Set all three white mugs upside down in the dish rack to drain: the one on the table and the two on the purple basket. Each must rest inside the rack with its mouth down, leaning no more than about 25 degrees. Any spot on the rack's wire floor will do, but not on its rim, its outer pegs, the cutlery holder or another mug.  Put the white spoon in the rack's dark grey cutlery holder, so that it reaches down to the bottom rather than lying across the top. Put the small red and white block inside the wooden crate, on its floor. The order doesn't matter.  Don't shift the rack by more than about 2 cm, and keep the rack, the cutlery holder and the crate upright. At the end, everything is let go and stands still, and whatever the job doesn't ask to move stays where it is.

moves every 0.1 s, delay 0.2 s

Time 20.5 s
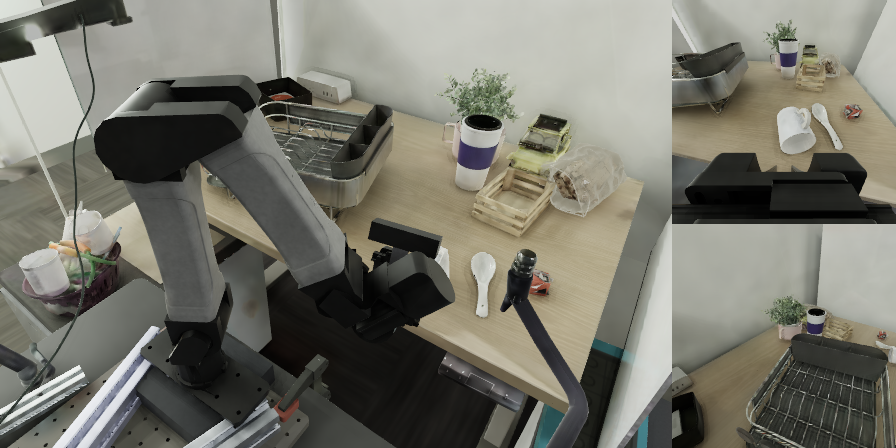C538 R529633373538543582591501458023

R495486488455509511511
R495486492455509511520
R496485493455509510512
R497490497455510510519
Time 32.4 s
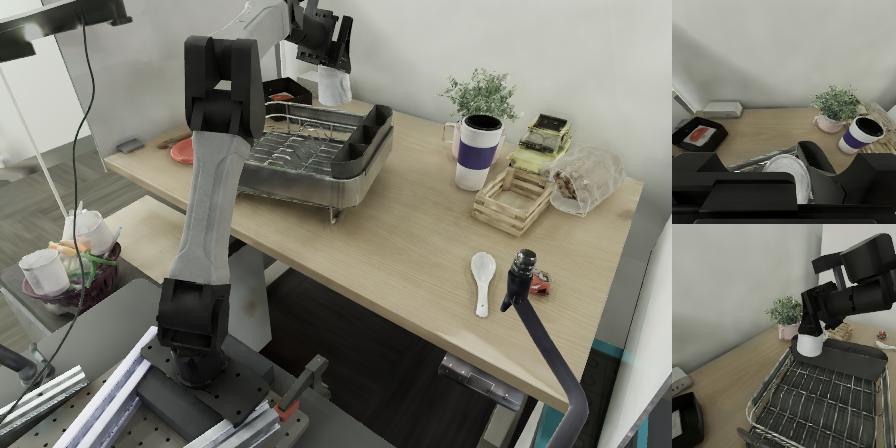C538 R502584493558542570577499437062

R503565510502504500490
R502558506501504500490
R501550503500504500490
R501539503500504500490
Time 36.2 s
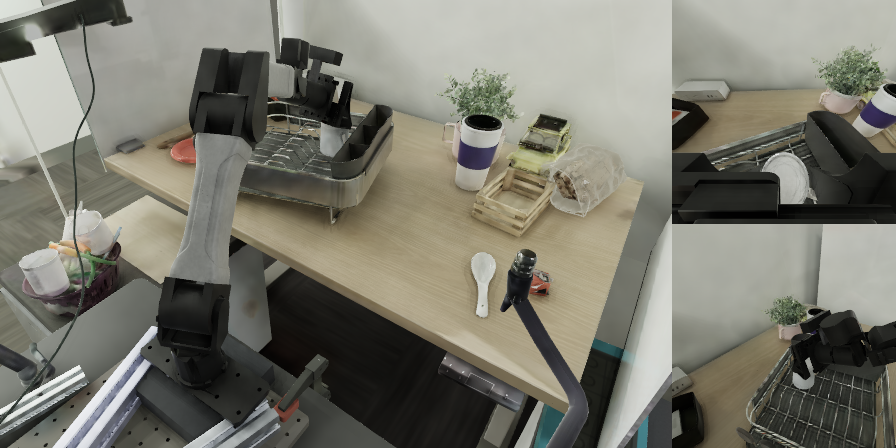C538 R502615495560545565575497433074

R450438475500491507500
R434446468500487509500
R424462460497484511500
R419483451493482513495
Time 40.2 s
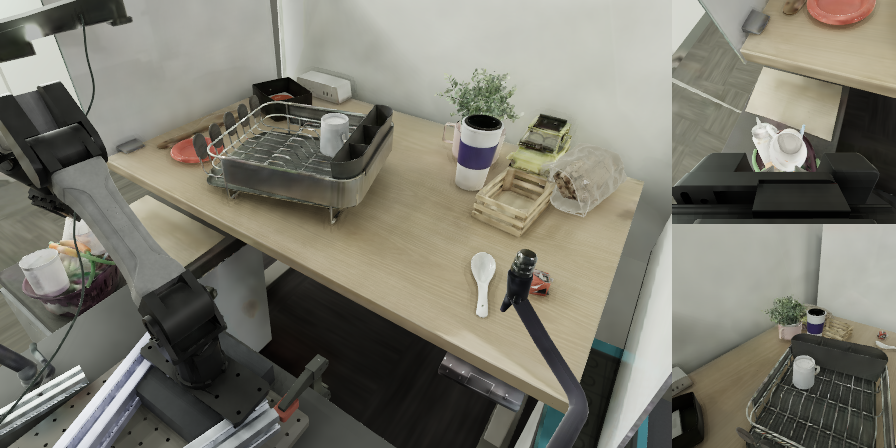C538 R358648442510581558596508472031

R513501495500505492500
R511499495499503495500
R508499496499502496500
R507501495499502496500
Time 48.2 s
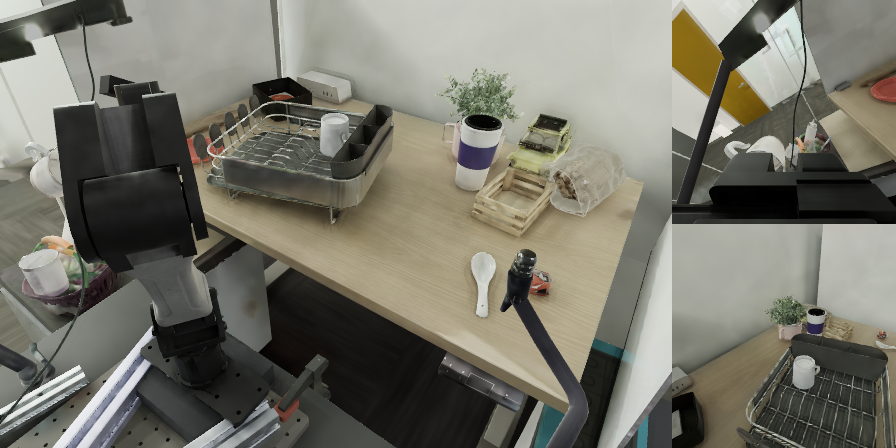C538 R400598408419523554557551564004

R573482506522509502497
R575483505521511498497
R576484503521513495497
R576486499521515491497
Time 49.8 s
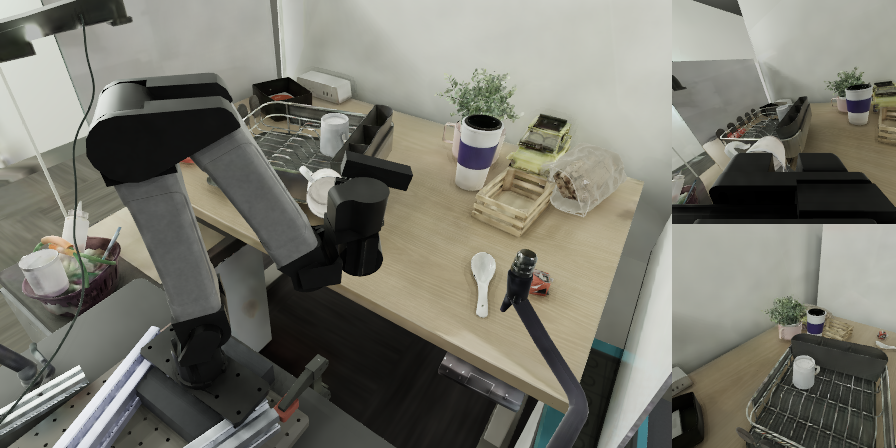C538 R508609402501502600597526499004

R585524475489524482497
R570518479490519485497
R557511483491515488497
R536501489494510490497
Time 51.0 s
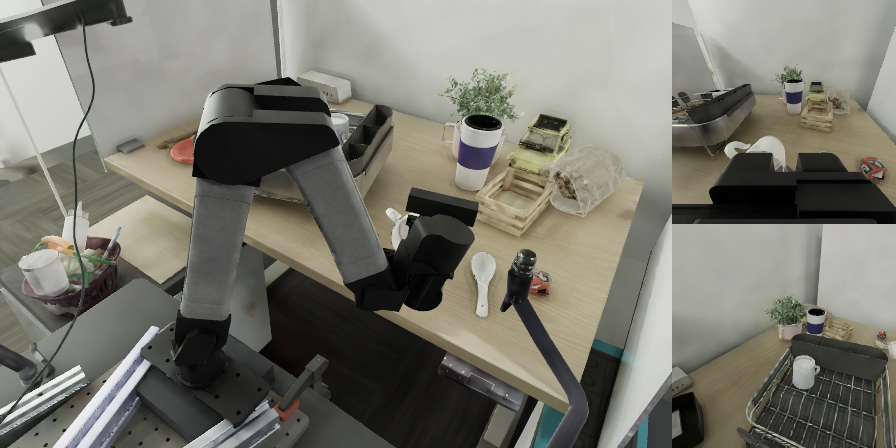C538 R542622392531513594595506468004

R503493499500501497497
R502493500500500497497
R501493501501499497497
R500494501
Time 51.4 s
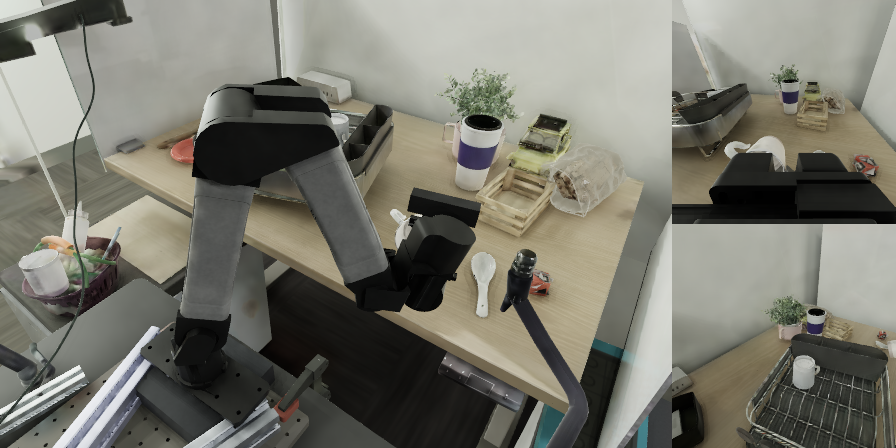C538 R543622391533513593594504466004

R500495501
R500495501
R500496500
R500497500
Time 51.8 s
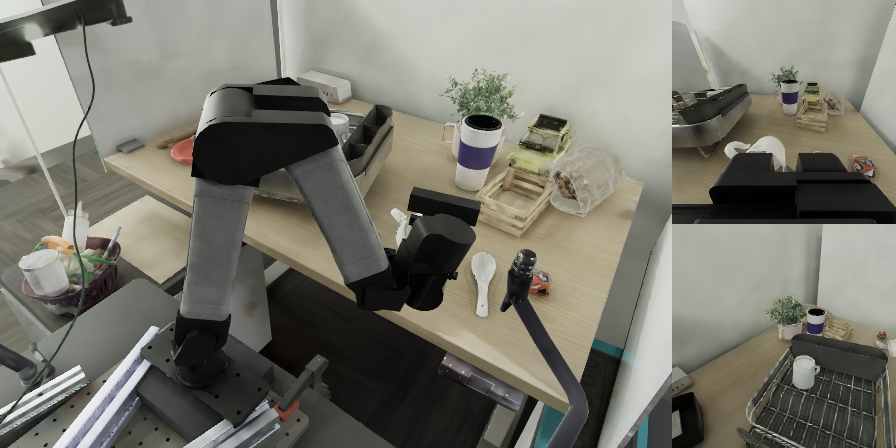C538 R544622391533513593594504466004

hold
hold
hold
R498501501
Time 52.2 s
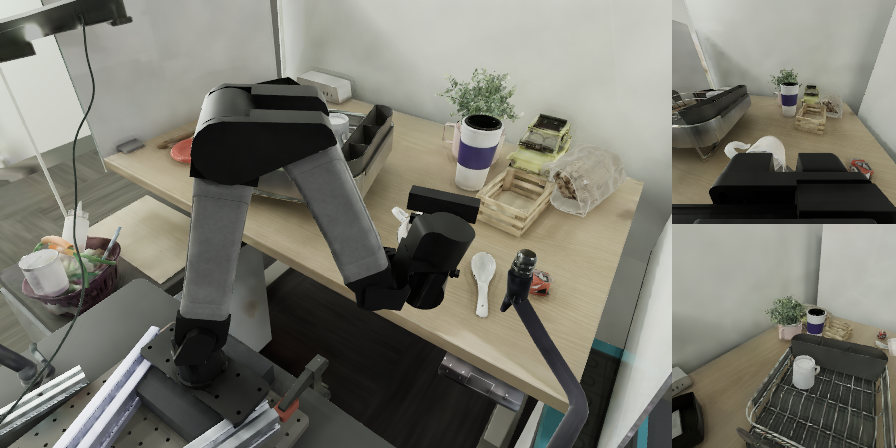C538 R544620391534512593594501466004

R498501501
R498502501
R498502501
R498502501
R498502501
R499508499500499500497
R499515499500498499497
R498525497500497499497
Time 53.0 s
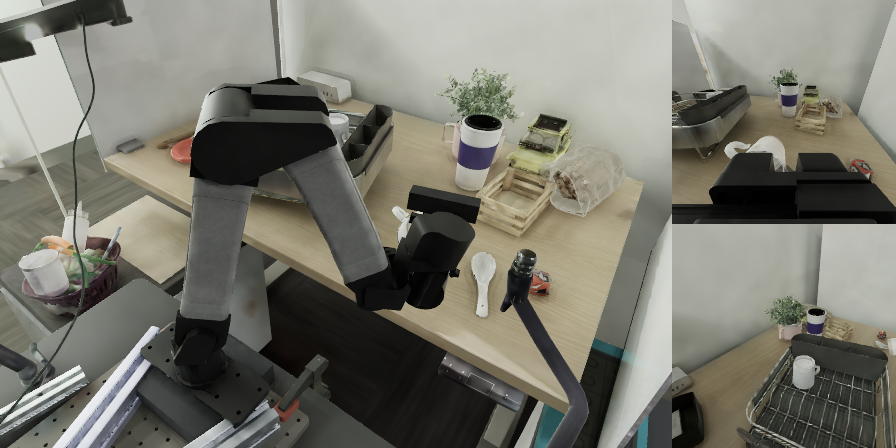C538 R544620391534512593594501466004

R497537495499496499497
R494540492499495499497
R493537490499495498497
R491532489500496498508
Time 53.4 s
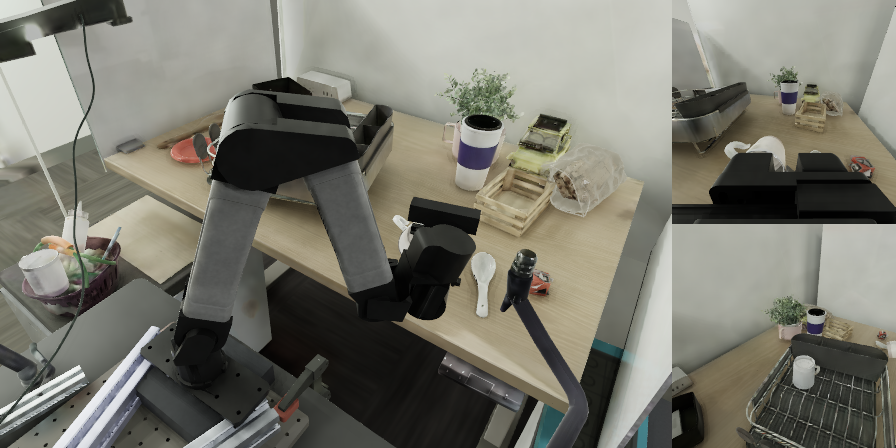C538 R545626390533511594594501467004

R490530489500497499500
R488528491499498501500
R488526492499499502500
R488524495499499504500
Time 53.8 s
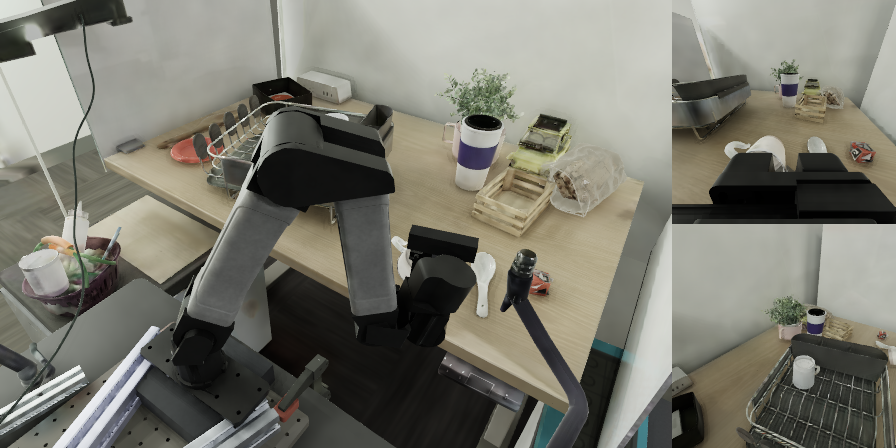C538 R545633387531510594595500468004

R489523496499499505500
R489521498499499505500
R489520499499499505500
R489519499499499505500
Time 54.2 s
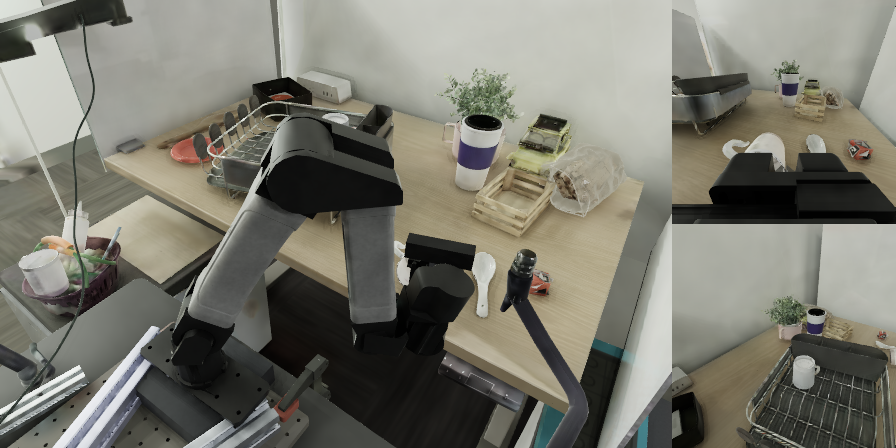C538 R545635385531509594595498469004

R489519499499500506500
R490517499499500506500
R492512500499499505500
R496507500499499503500
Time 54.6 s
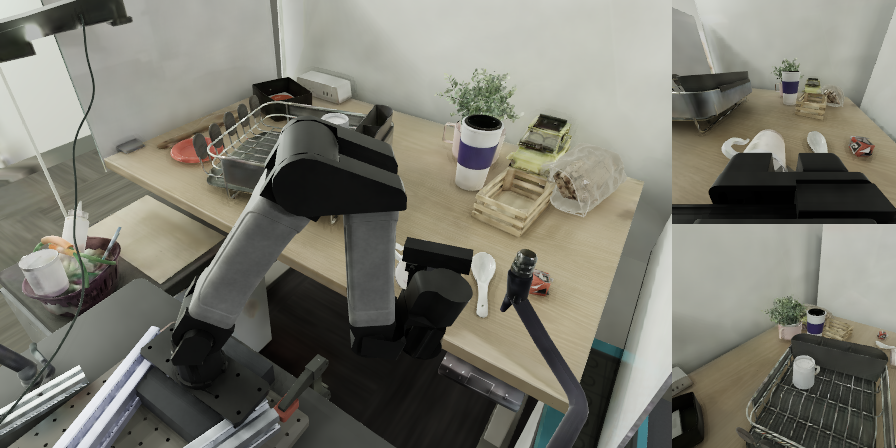C538 R543637385531510594595499469004

R497505501500500503500
R497504501500500504500
R497504501500500504500
R498504500500500504500
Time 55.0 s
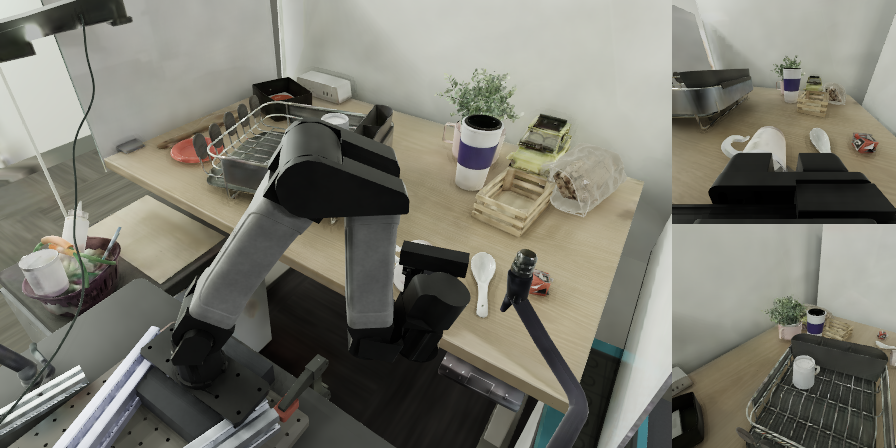C538 R543638385531511595595499469004

R498504500500500503500
R498503500
R499503500
R499503500
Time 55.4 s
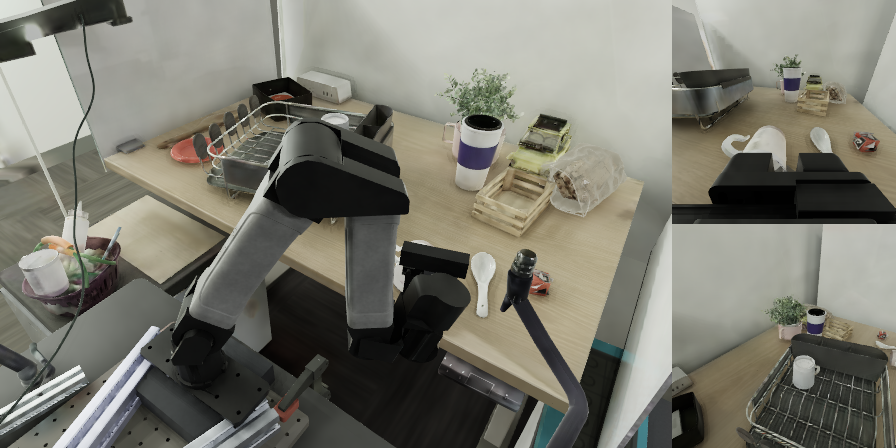C538 R542639385531511595595500469004

R499502500
hold
hold
R500501500500500501514
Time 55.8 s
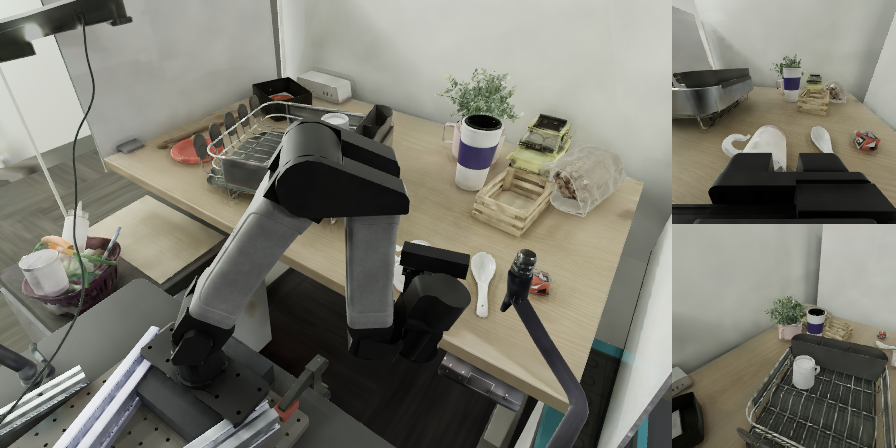C538 R542639385531511595595501469004

R500501500500500501510
hold
R505491500500500494500
R507488500500500493500
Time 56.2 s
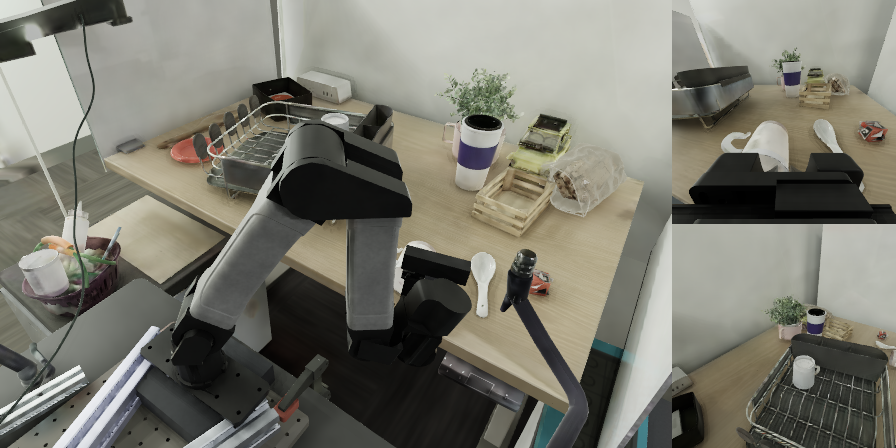C538 R541642385530514595595507469015

R507488500500500493500
R506489500500500493500
R504488495500500493505
R501488490500500494505
R497488482499500496507
R492491475498500499505
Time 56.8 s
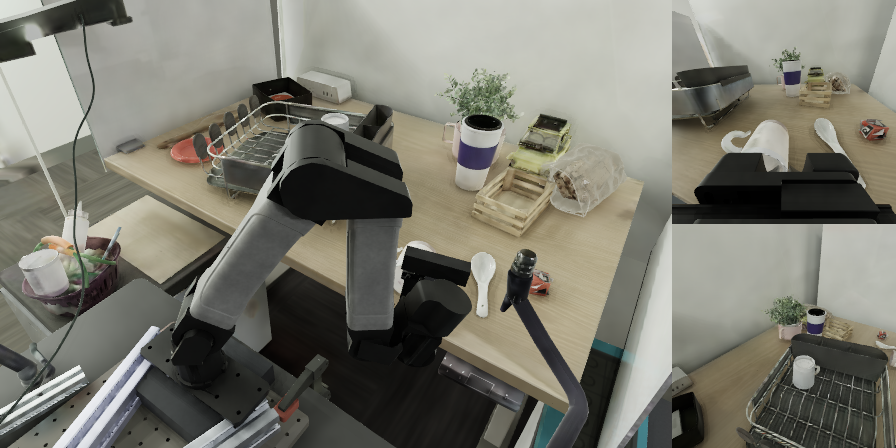C538 R541642384530514595595507469015

R487496473495503505500
R483501474492506511500
R480502479487509515500
R480503480482512517500
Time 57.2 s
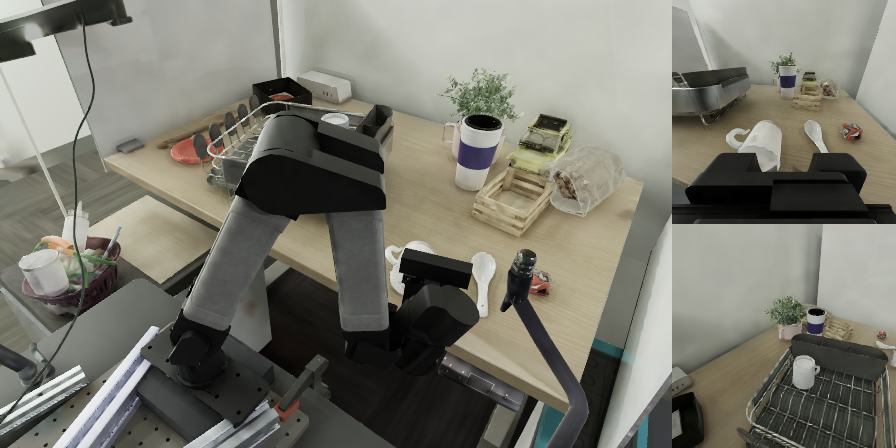C538 R541637377534515593594501466021

R482503482475513518500
R483503483470513519500
R487499486465512520507
R489492489461511519507
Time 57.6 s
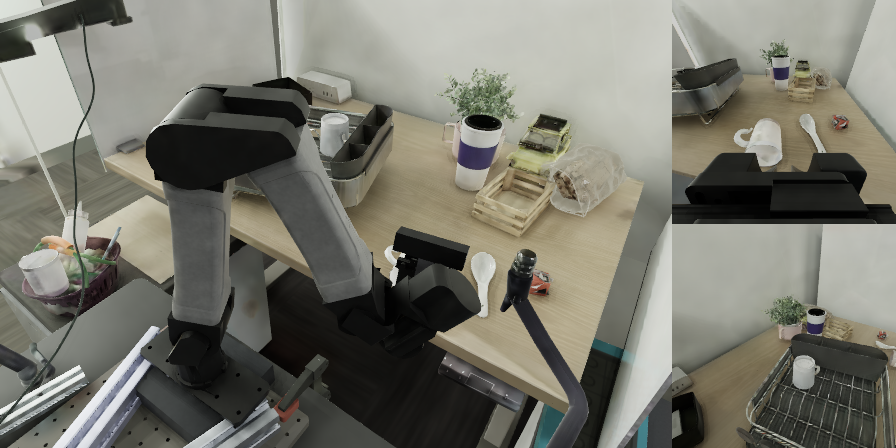C538 R538632372540531586590502457021

R491488493458511518516
R489487494457512517511
R488490498456512517519
R488491499456513516512
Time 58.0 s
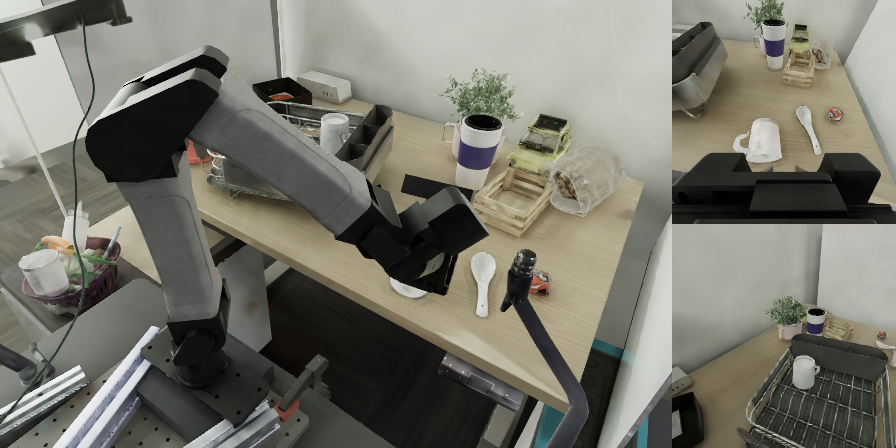C538 R538624374540561569588495453037

R488495503456513516520
R488502504455514516511
R485508504454514515515
R484508504454514513506
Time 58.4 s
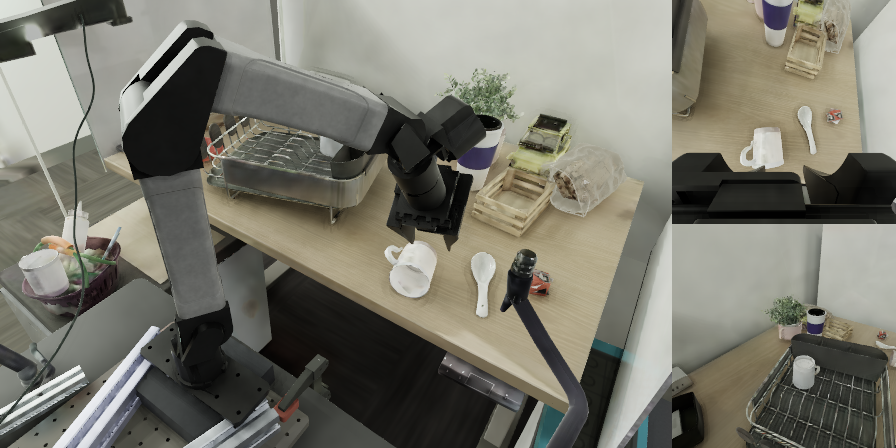C538 R539616384536583542588484455062

R486509504454513509506
R487509504454512507500
R490515503456510504500
R492519502458508503500
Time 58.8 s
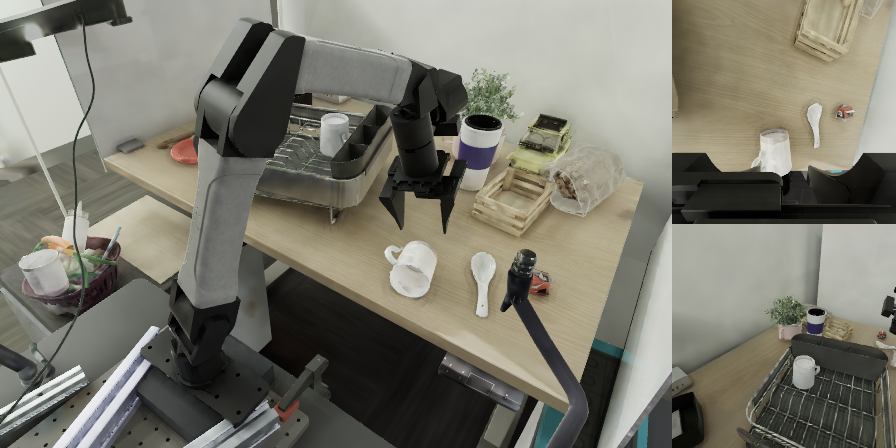C538 R538618396529596505588476458073

R495523503467506501500
R498523505475503500500
R498512499483502499500
R499502494489502499500
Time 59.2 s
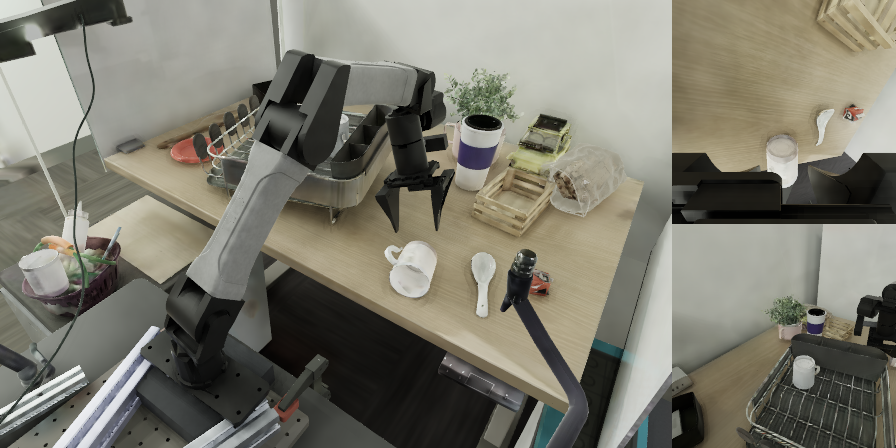C538 R537626404526593473587466465073

R499496491492502498500
R500496492494502498500
R501498493495502498500
R501499494495502499500
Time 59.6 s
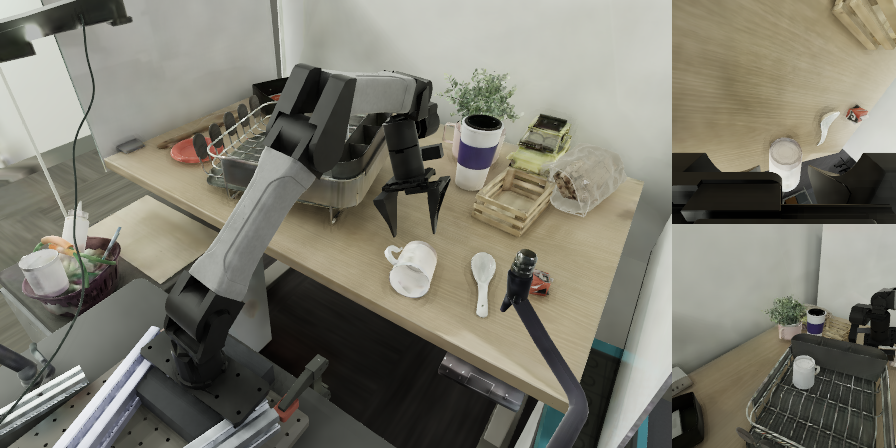C538 R537628405526590466587463468073

R501500496496501499500
R500502497
R499503497
R499503499
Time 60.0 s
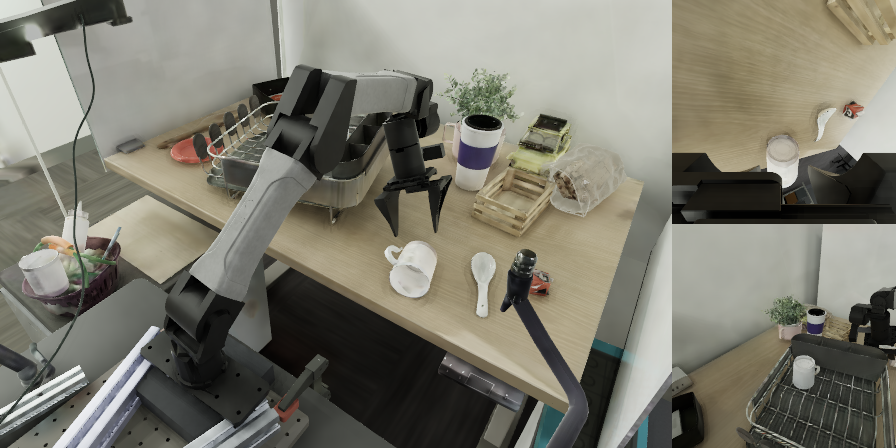C538 R537627404527589463586461468073

R499503499
R499503500
hold
hold
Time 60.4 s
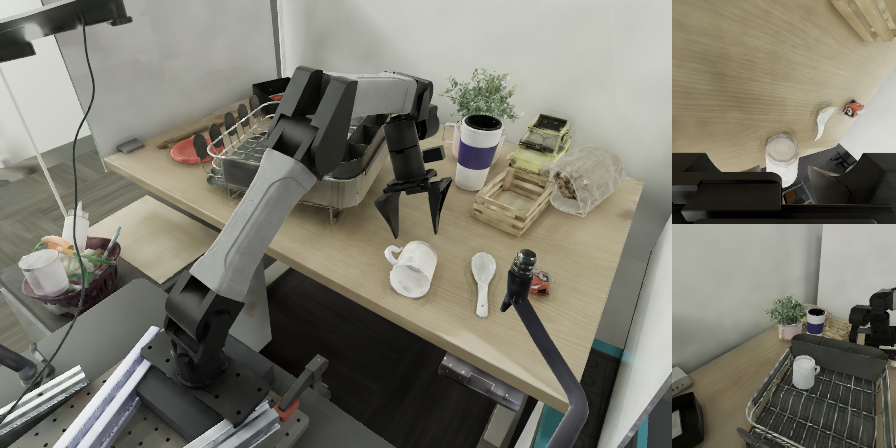C538 R537627403527588462586460468073

hold
R500503498499501501500
R500507496498502501500
R501512492496504502500
R502514489494506502500
R504515488494506502500
R506512489495506501500
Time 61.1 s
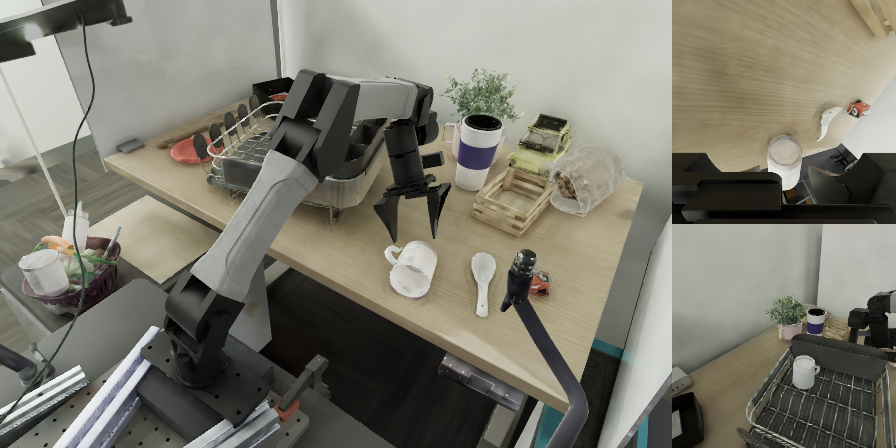C538 R536630403525588459587461468073

R507507489496505500500
R506506492498505500500
R505507494499504500500
R504507495499503500500
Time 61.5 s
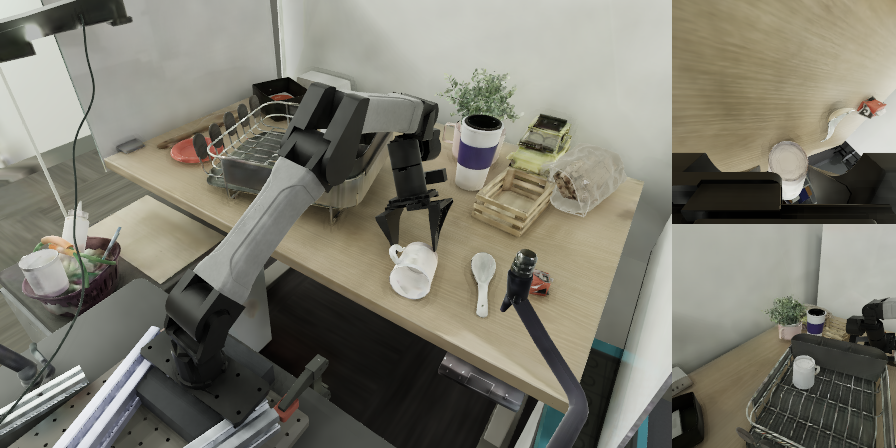C538 R537635400521585452586460468073

R505507496500503500500
R505507496
R505507496501503500500
R505505497
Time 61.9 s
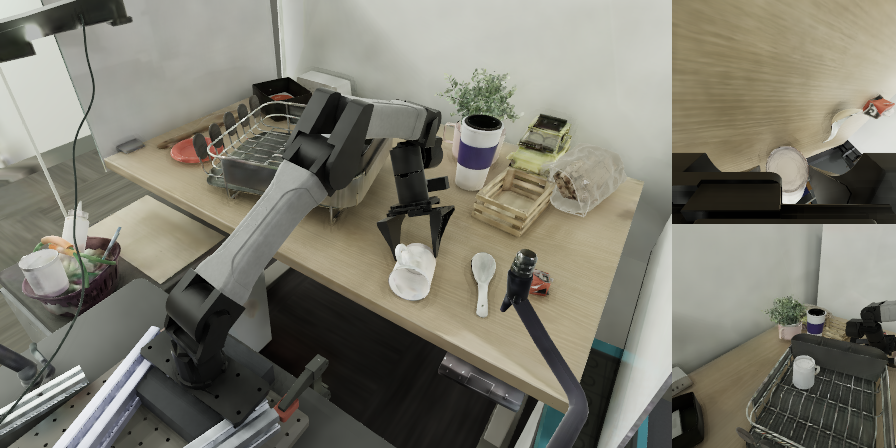C538 R538637398520584449586460467073

R504504498
R504503499
R503502500
R503502500
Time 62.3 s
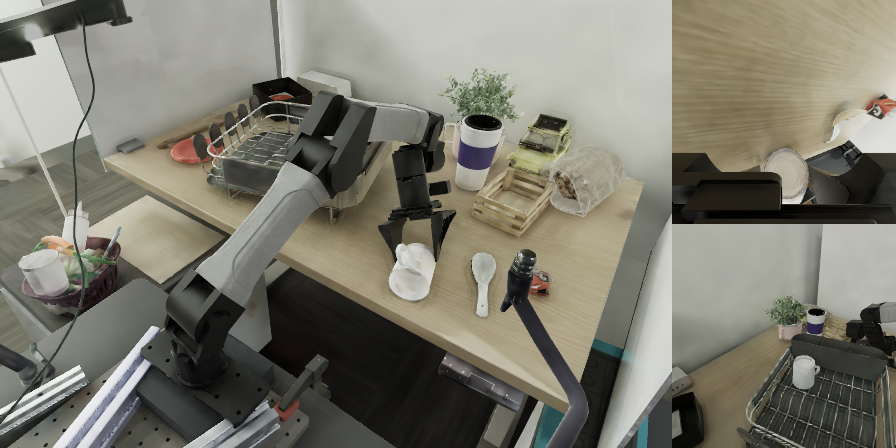C538 R538638397519584449586461467073

R503503500
R503502500502501499460
R503502501501501499460
R502502502501501499460
R501502503501500500460
R501502503501500500460
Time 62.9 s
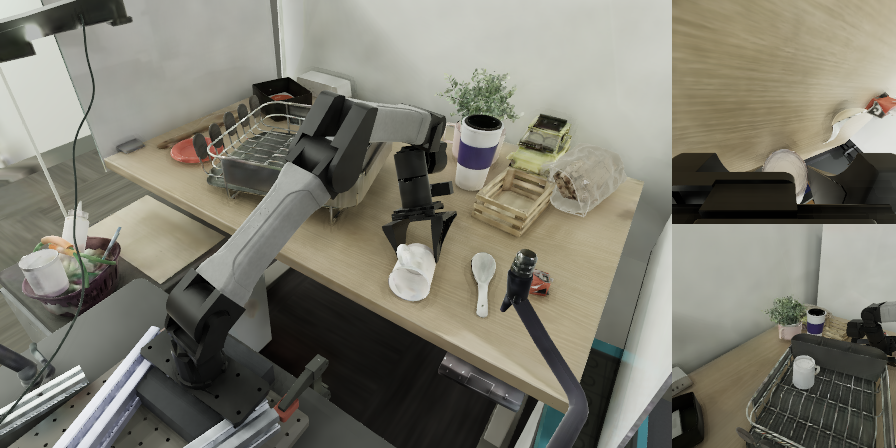C538 R538638397518584449585460466062

R501502503501500500460
R501502503
R501502503
R500502502
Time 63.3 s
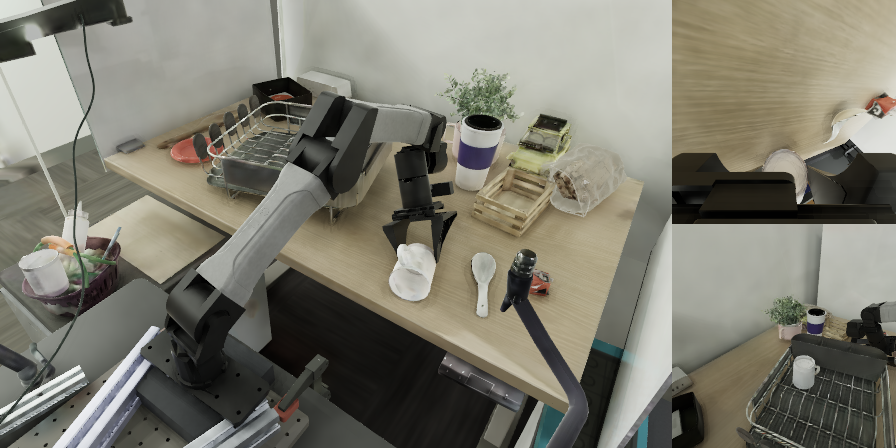C538 R539638397518584449585460466062

R500502502
hold
hold
hold
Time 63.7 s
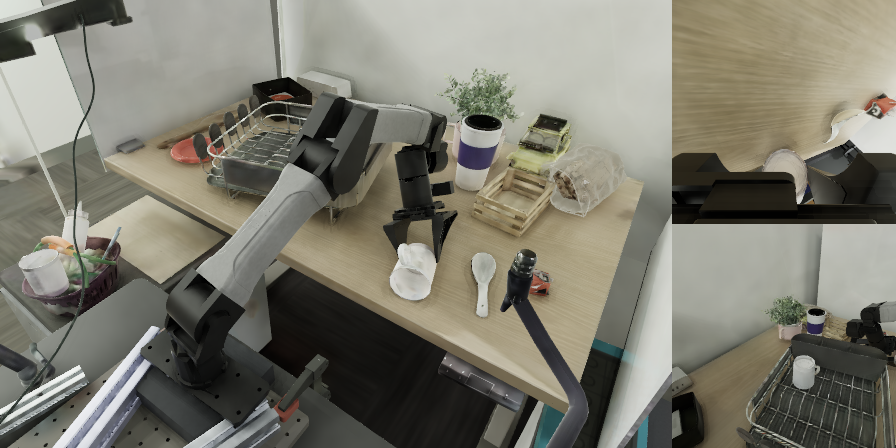C538 R539638397518584449585460466062

hold
R498492503504499499490
R496482505507498498490
R489466510513498497490
R483449515519499495490
R473432522525500493490
R465421527528500492490
R456421529528500491490
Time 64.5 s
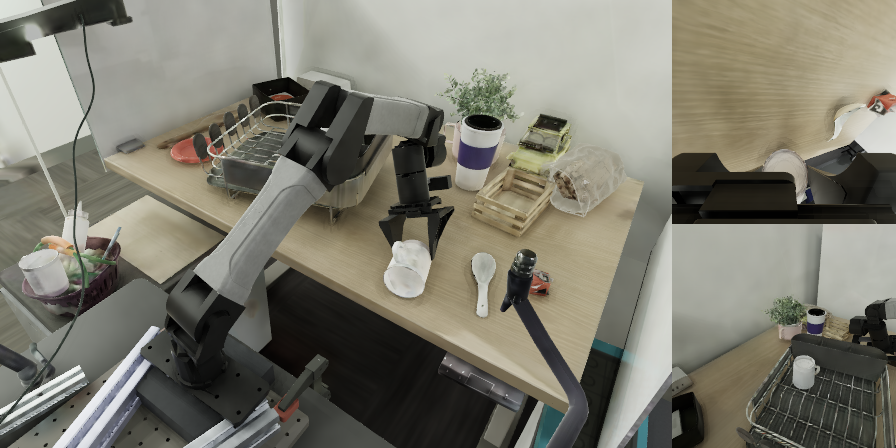C538 R536635398518588456585464461062

R452428527527500492490
R449437526526500493490
R448442526526500493490
R449445528527501492490
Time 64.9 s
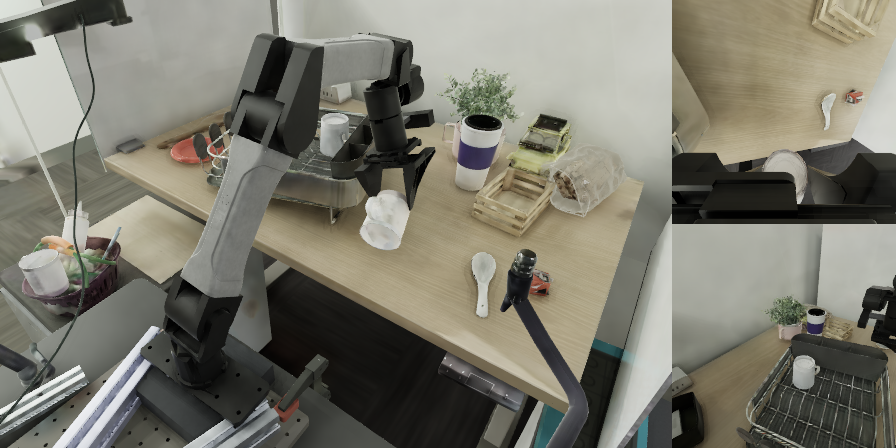C538 R524613408526595482582468453062

R449446531528501491490
R451449534529500491490
R453451536530500491490
R457455539531499491490
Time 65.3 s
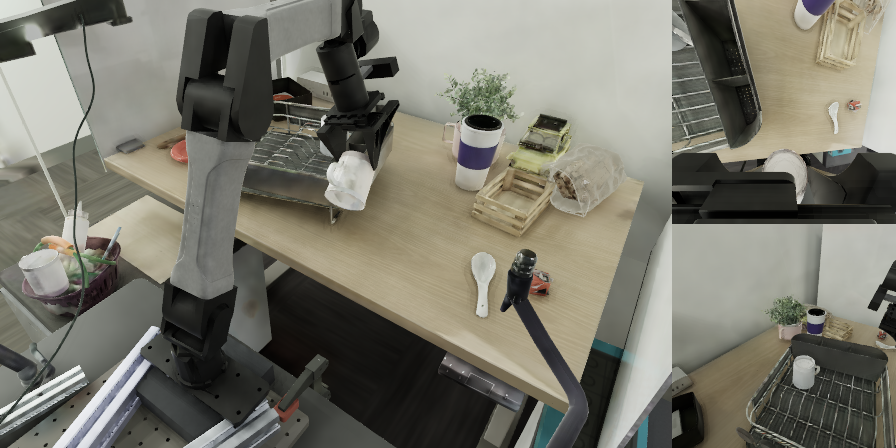C538 R508598418533594506581475447062

R461457542532499491490
R468460547533499491490
R474460551535499490490
R484463554535500488490
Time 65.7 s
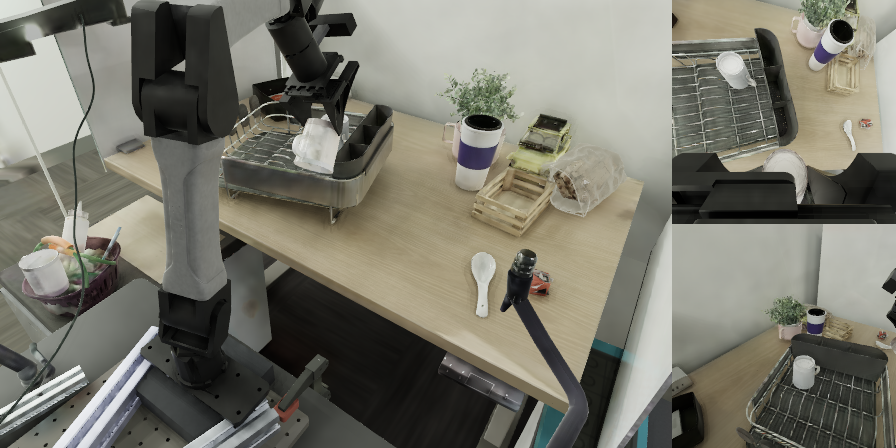C538 R493589432538586533582484446062

R492463556536500487490
R503466558536501485490
R511467558537502484490
R517471555535503484490
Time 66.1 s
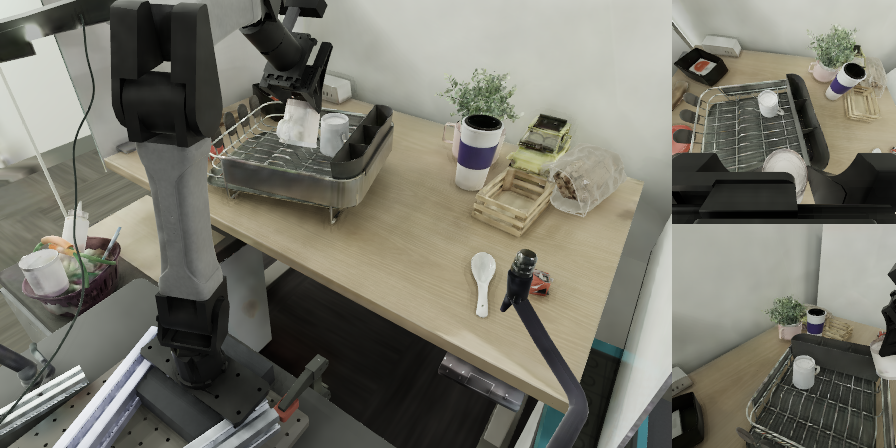C538 R485586450541571558585494447062

R520475553534503483490
R520489544528503485490
R518506536522503486490
R514524521514503490490
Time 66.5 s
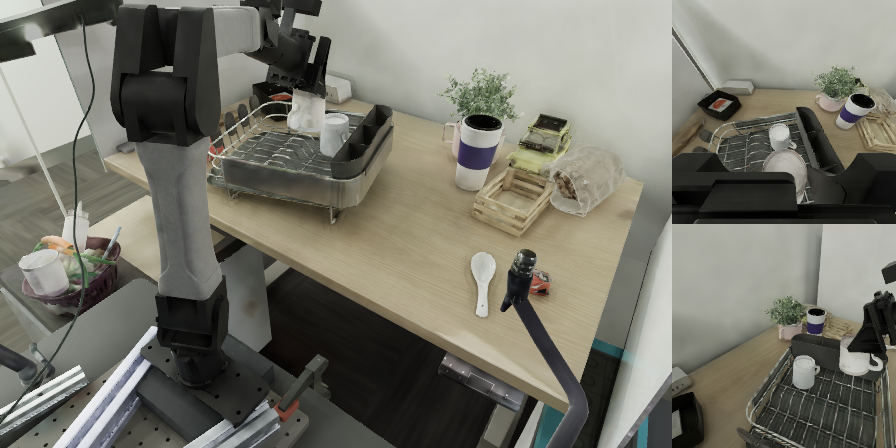C538 R488585467546546576585502447062

R511531510509503492490
R509532501505503494490
R508531498504503495490
R507527495503503495490
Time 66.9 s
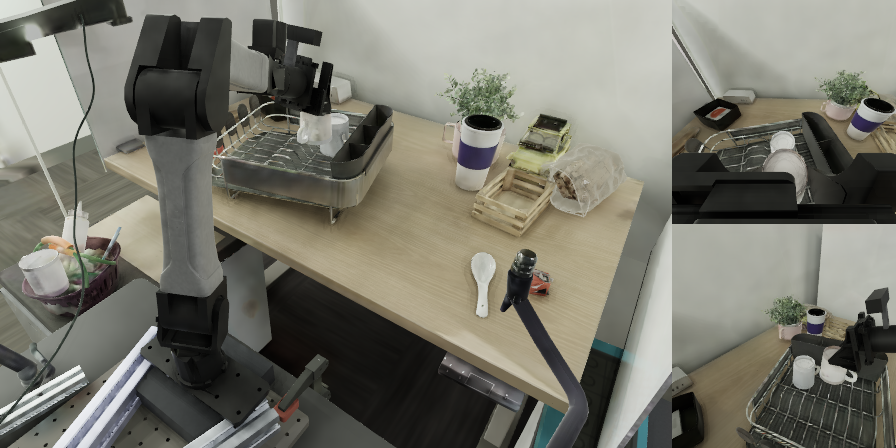C538 R490599474548536580585502448062

R505525493501503496490
R505517492500503496490
R505511492499503496490
R506502493500503496490
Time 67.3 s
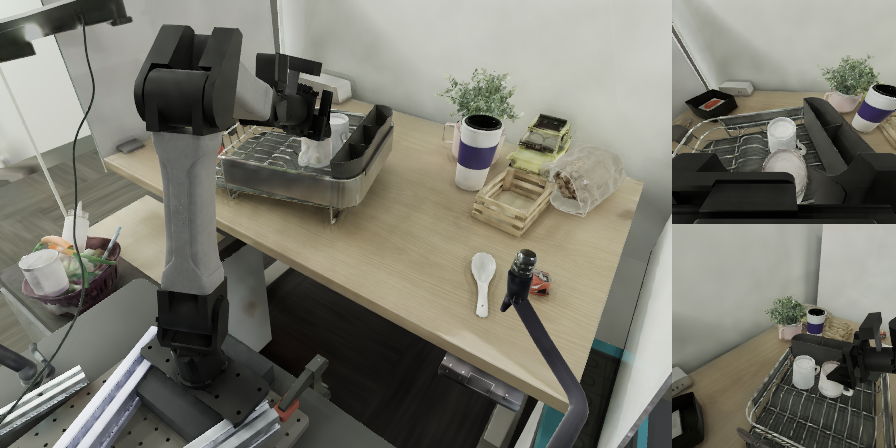C538 R490611474548537580585502448062

R506498493500503496490
R506497492500503496490
R505498492499503496490
R505499491499503497490
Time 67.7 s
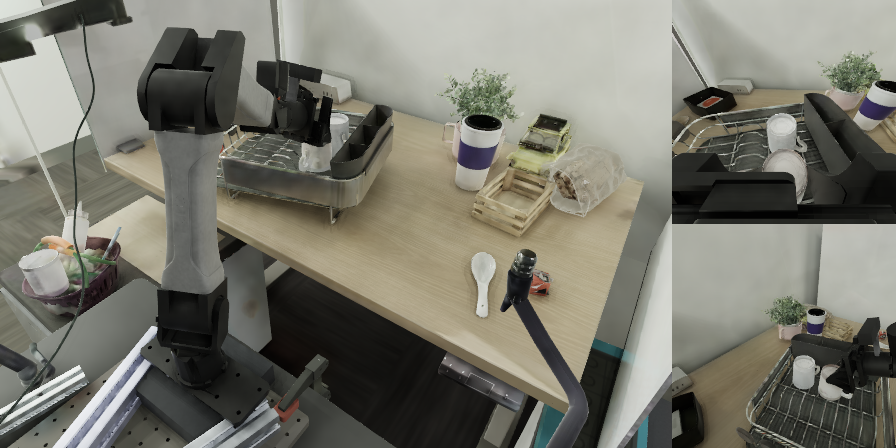C538 R490613474548536580585502448062

R505499491499503497490
R505498492499503497490
R504495494499503497490
R503496495499502498490
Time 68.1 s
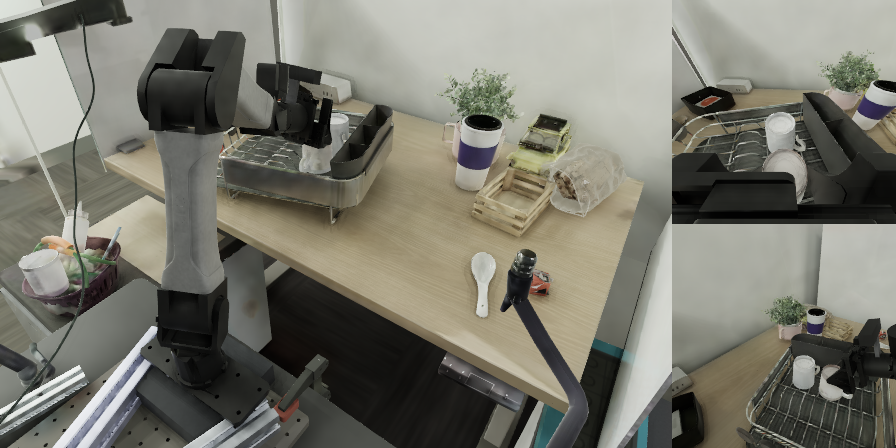C538 R491614473549536580585501447062

R502496495
R500496496
R500497497
R499497499
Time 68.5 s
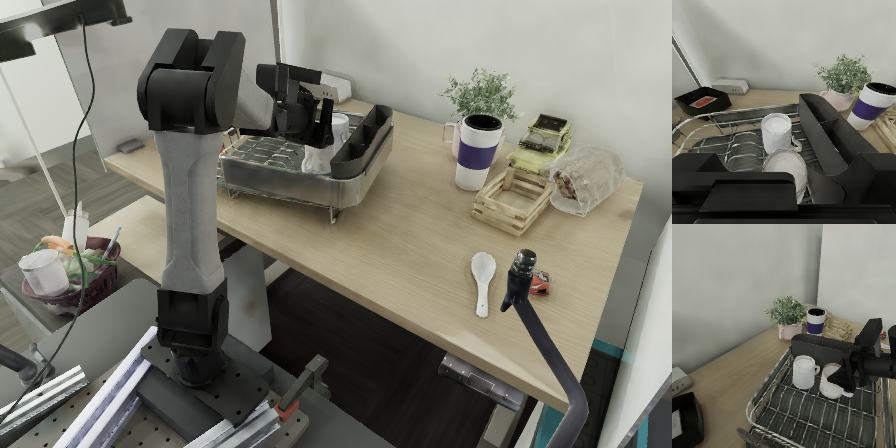C538 R492614472552535578584499445062

R499497500
R498497500
R499497500
R499498501
hold
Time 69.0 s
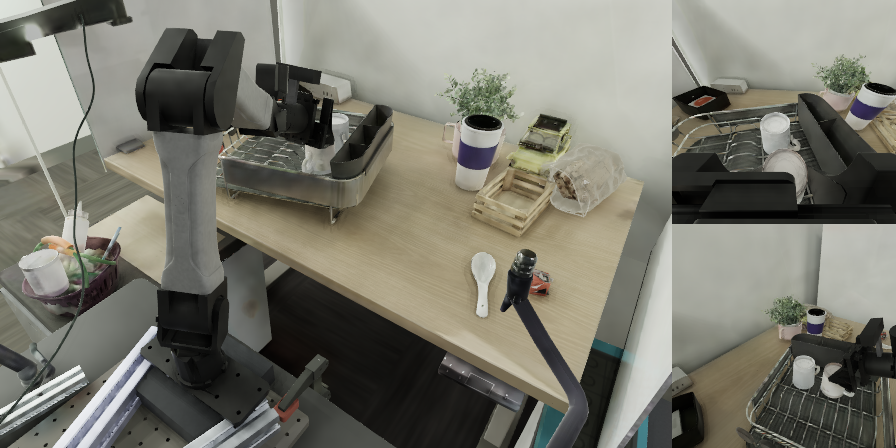C538 R492614471552535578584498445062

hold
hold
R499498502
R499499502
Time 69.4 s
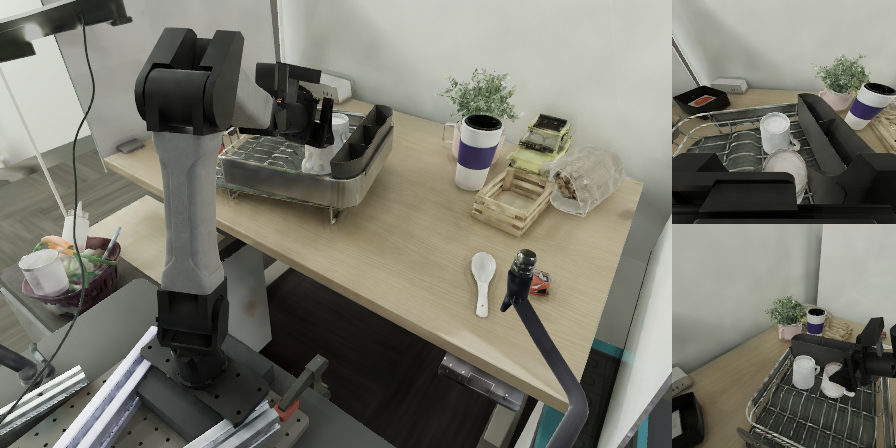C538 R492613471552536578584498445062

R499498502
R499498502501500500514
R500498502501500500513
R500498502501500500513
R500498502
R500498502
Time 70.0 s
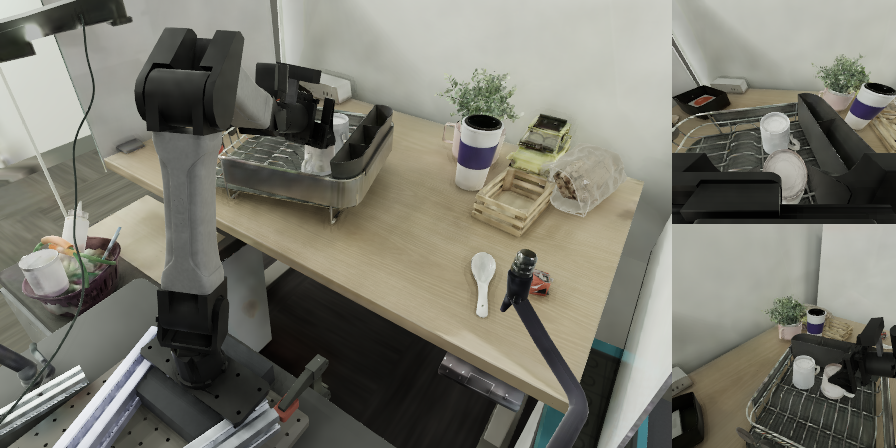C538 R492614471552536578584498445074

R499498502
R500498501
R499494500
R498491498500500500500
R495482494498500501500
R493475490497499501500
R485469485495497502500
R477469481493495504500
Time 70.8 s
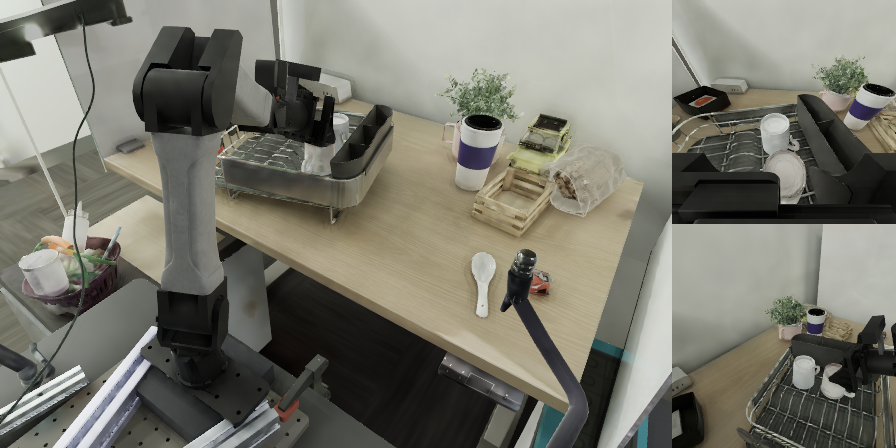C538 R492611471552536578584498445074

R460479475491490507500
R446490470489486509500
R431504462486481511495
R422516455484477512495
